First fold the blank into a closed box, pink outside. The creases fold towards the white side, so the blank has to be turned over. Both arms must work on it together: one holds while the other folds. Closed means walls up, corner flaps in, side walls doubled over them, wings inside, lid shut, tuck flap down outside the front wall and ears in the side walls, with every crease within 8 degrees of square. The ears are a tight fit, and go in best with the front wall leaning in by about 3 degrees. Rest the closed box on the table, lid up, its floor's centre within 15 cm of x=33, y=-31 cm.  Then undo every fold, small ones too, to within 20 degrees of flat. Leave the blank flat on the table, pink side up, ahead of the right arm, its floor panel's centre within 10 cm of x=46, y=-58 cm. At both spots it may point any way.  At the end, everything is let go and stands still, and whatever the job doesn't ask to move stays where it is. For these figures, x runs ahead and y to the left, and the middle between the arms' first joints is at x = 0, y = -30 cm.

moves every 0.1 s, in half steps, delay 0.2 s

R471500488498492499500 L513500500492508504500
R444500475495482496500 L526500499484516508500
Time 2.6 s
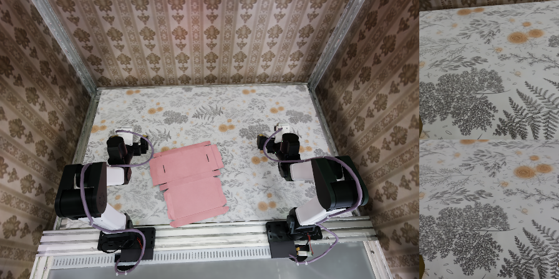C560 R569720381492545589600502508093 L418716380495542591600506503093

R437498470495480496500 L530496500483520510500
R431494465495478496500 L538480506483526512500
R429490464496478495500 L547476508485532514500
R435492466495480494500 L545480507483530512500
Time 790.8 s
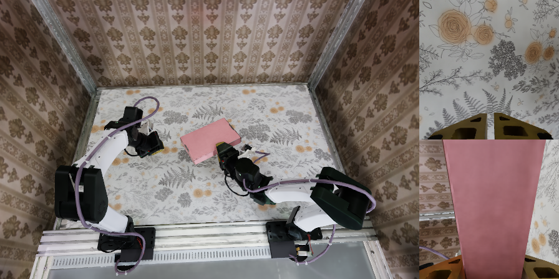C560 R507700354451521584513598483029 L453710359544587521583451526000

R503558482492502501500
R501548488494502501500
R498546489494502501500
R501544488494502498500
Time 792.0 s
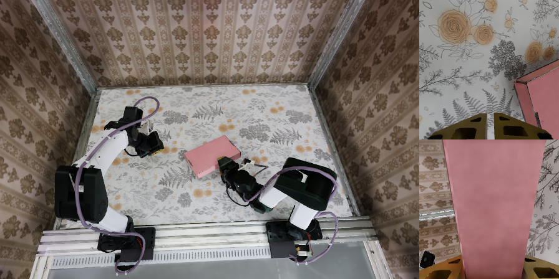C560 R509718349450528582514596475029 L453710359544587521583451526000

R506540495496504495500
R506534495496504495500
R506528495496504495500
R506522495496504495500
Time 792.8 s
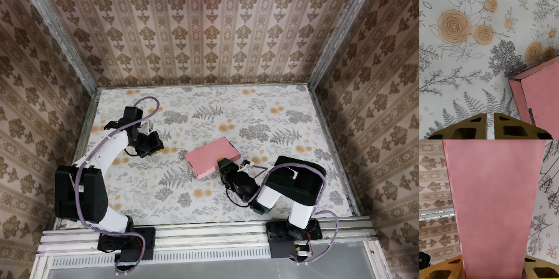C560 R508721349450528582514596475029 L453710359544587521583451526000

R507516498496504495500
R506516499496502495500
R506512499
R504510498
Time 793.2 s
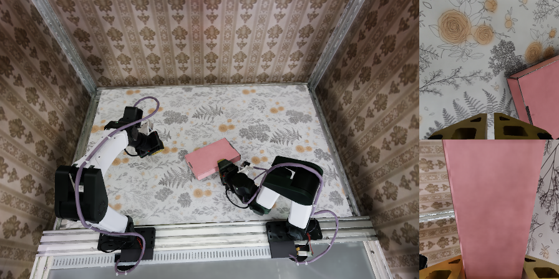C560 R509722349452530582515596474029 L453710359544587521583451526000

R503508500
R501506498
hold
hold
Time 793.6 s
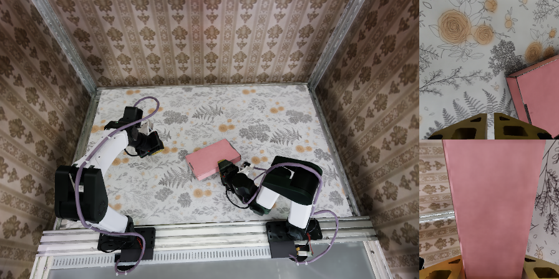C560 R509723348452531582515595474029 L453710359544587521583451526000

hold
R500502500501500498515
R500502500501500498515
R500500500501500498510
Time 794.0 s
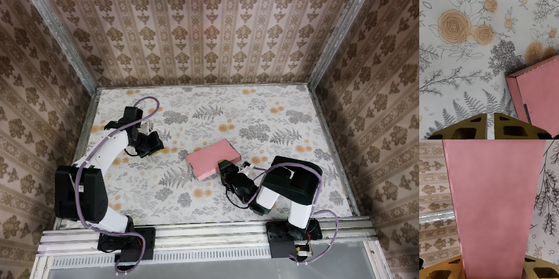C560 R509723348452531582515595473031 L453710359544587521583451526000

hold
hold
hold
hold
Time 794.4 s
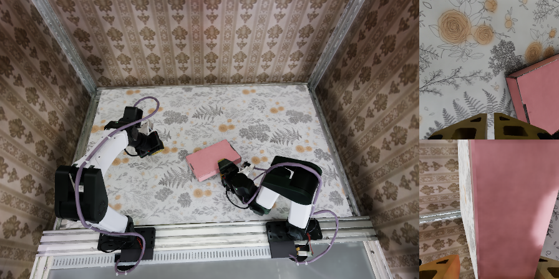C560 R509724348452531582516595473043 L453710359544587521583451526000

hold
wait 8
R499502502494500498500
R499504502488500496500
R496506502483500492500
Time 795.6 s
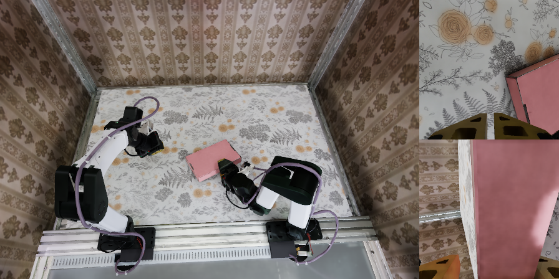C560 R509724348453532582517595473043 L453710359544587521583451526000

R492500504479500494500
R490502503476500495505
R493512500475498493505
R497516498472500491507
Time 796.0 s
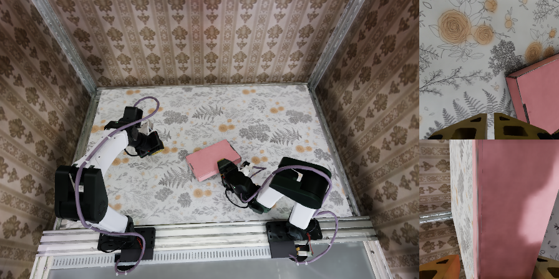C560 R509724348454538581522592469044 L453710359544587521583451526000

R501518498472500491500
R501512498473502492506
R501510498472502494500
R501510498472502494506
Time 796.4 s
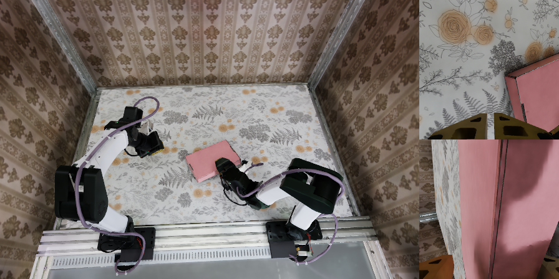C560 R509726348457548576528587460052 L453710359544587521583451526000

R503506500472502494500
R505504496472502494505
R506504492474502495500
R508504489474504495506
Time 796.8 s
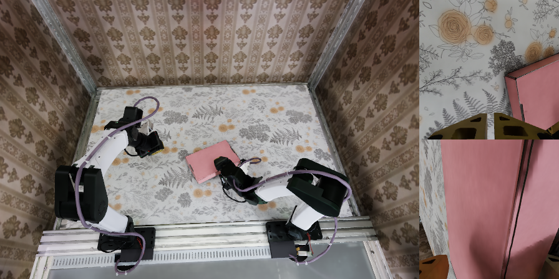C560 R509727348460558571533581452059 L453710359544587521583451526000

R508504489475504493500
R510500487478504496500
R514500485481504498500
R512496487484504501500
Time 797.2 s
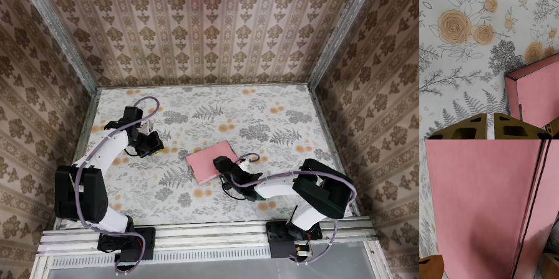C560 R509728346463567565538574445065 L453710359544587521583451526000

R511494486486504502500
R511492486488506503500
R507492488489506504500
R503492492491504506500
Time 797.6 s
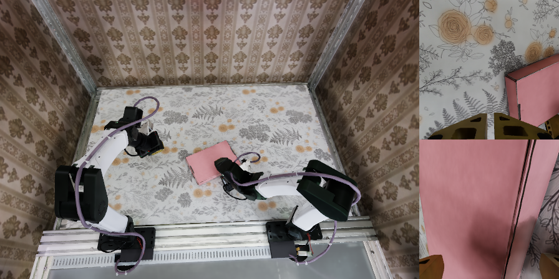C560 R511729344465570562540571442065 L453710359544587521583451526000

R502494497492504504500
R501494496494504505500
R500492497494504505500
R500492497494504505500
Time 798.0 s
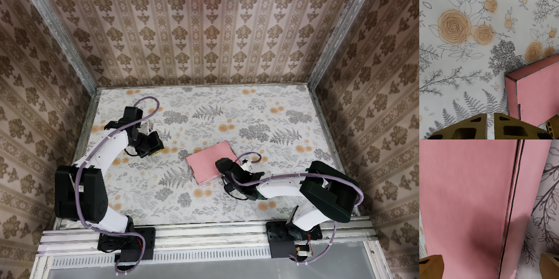C560 R512729344466571561539570441065 L453710359544587521583451526000

R498492499494504505500
R496492499496502505500
R494494501
R497496500
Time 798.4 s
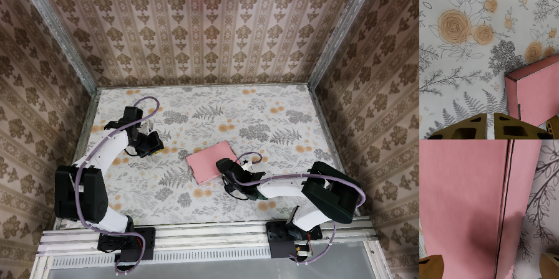C560 R512728343466572560538569438065 L453710359544587521583451526000

hold
R499496502
R499498502
R500498503
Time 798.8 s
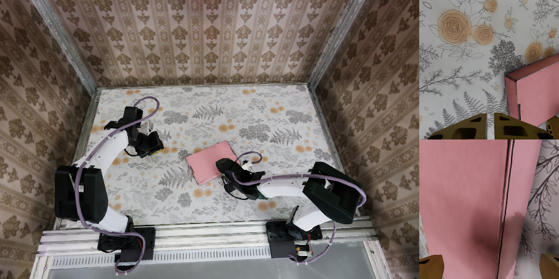C560 R512728343465572560537569438065 L453710359544587521583451526000

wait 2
R506484502489508494500 L525508494498502499500
R512470501478516489500 L548516489498504496500
R518470509468516483500 L566526485496504495500
R534492508460512477500 L578536479496506495500
R552522501451506468494 L577544475494504495500
R556540492445500463494 L574544475492502497500
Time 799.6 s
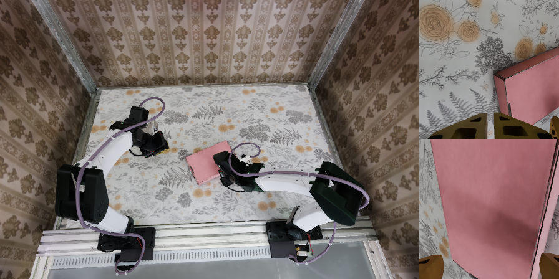C560 R509718348469577556533564431065 L461711358547586520583449523000

R551546489441496463492 L573540480494500495500
R548544486441492463495 L572540481494500495500
R537544481447490467494 L572542481495500496500
R529546472453490469500 L573542480495500496500
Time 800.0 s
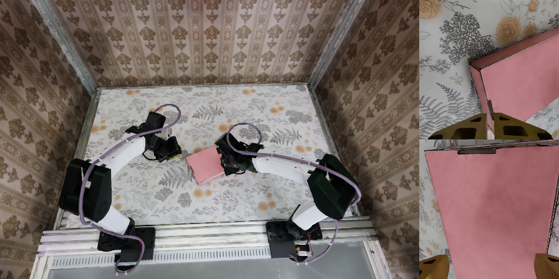C560 R513718352479588541535547419057 L472715355550585516582448522000

R524548468458490473494 L548534483
R523546470459492474495 L522524491
R522544477462494477500 L501518496
R521540478465494476500 L496518495
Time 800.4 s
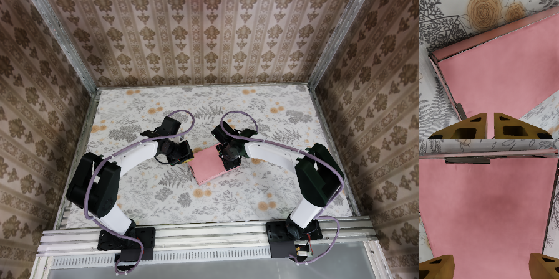C560 R514720353486596524540527412048 L483719353553584513581446521000

R522538477470494480500 L496518492
R525534474476494482500 L494520491
R525532474481496486500 L494516491
R524530475482496487500 L496510495
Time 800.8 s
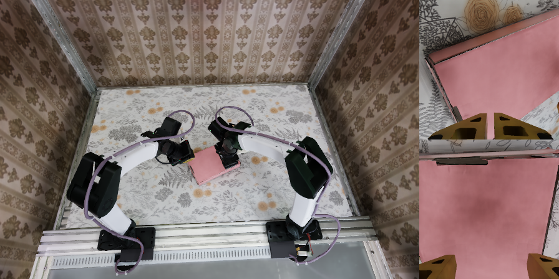C560 R514721354490598515541518411048 L483720353552584514581446523000

R520528480486496489500 L501504498
R519528482487496488500 L514514505
R516524485488496489500 L526524509
R511516488493498492500 L535534514
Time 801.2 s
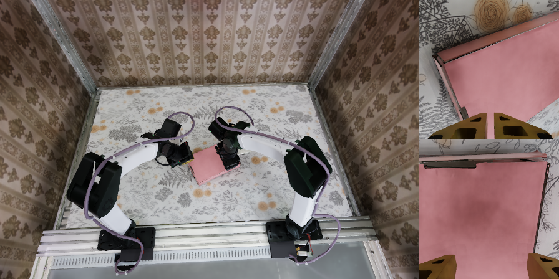C560 R515723352493599512542514410048 L483721353551585514581447523000

R508506493 L535528517
L530514520
L520498520505498496500
L514488518505498496500
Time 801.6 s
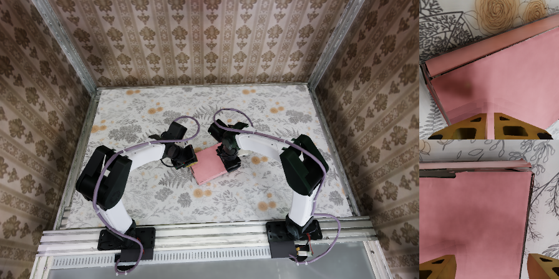C560 R516725351496600509544509411048 L486728353550586511582449524000

L508496513
L506502509
L505508506
L502514501
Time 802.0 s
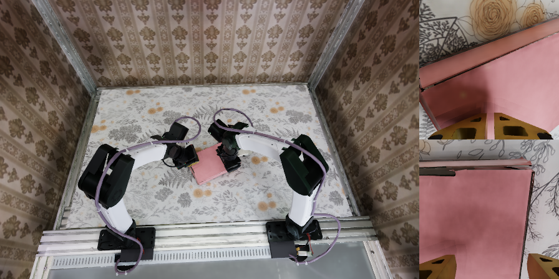C560 R516725351496600509544509411048 L487728354551585513582448524000

L500518497
L496522492
L493528490
L492532487
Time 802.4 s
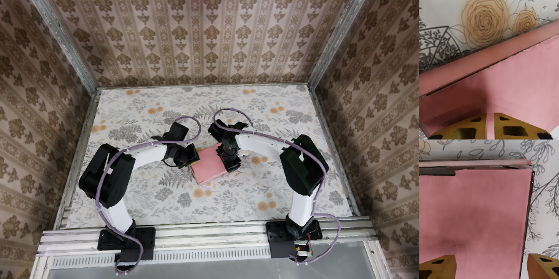C560 R516725351496600508544509411048 L488728356553584515581445523000

L489530484495502504500
L488530483494500505500
R499496502 L488530483492500507500
R498496503 L486530482491500508500
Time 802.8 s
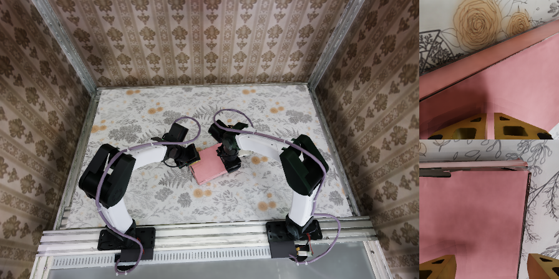C560 R517725350496600508544509411048 L489729356555582517579443521000

R498496503 L484530481491500508500
R498496503 L484530481491500508500
R499498502 L484530481491500508500
R499498502 L484530481491500508500
R498498503 L484530481491500508500
L484530481491500508500
R499498502 L484530481491500508500
L484530481491500508500
L484530481491500508500
L484530481491500508500
L484530481491500508500
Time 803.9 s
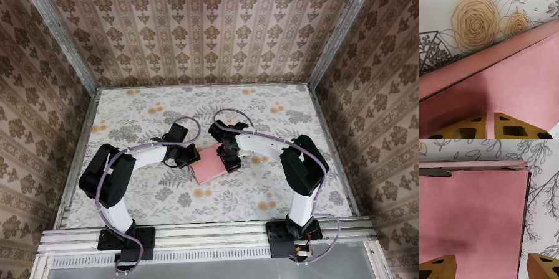C560 R517725351496600508544509411048 L489729356555582517579443521000

L484530481490500510500
R499502502 L484530481490500510500
R498504503 L484530481491500508500
R498506503 L484530481491500508500
R498508503 L484530481491500508500
R498510503 L484530481490500510500
R499512504 L484530481490500510500
R500512503 L484530481490500510500
R502512501 L484530481490500510500
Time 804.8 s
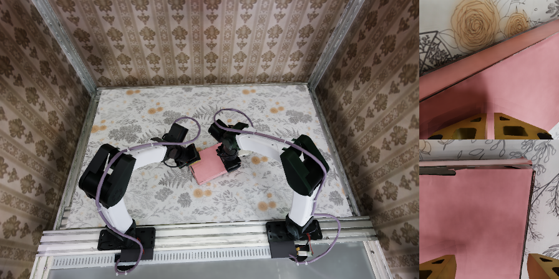C560 R516725351495599509544510411048 L489729356555582517579442521000

R503512500 L484530481490500510500
R503512500 L484530481490500510500
R503510500 L484530481490500510500
R502508501 L484530481490500510500
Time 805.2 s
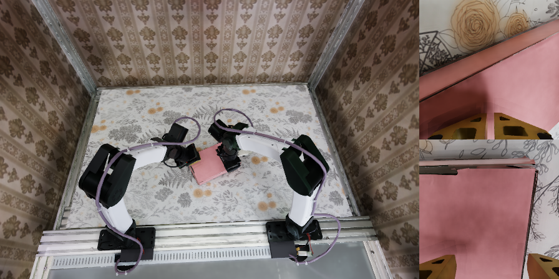C560 R516725351495599509544511411048 L489729356555582517579442521000

R503510500 L484530481490500510500
R501508498 L484530481490500510500
R501508498 L484530481490500510500
R501508498 L484530481490500510500
R501506498 L484530481490500510500
L484530481490500510500
L484530481490500510500
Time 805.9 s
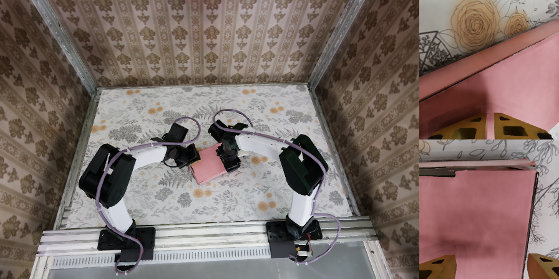C560 R516726351496600509544510411048 L489729356555582517579442521000

L484530481490500510500
R500502500 L484530481490500510500
L484530481490500510500
R500504500 L484530481490500510500
R500506500 L484530481490500510500
R500506500 L484530481490500510500
R500506500 L484530481490500510500
R500506500 L484530481490500510500
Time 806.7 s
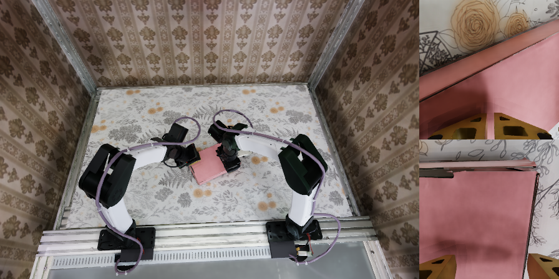C560 R516727351496600509544510411048 L489729356555582517579442521000

R500506500 L484530481490500510500
R500506500 L484530481490500510500
L484530481490500510500
L484530481490500510500
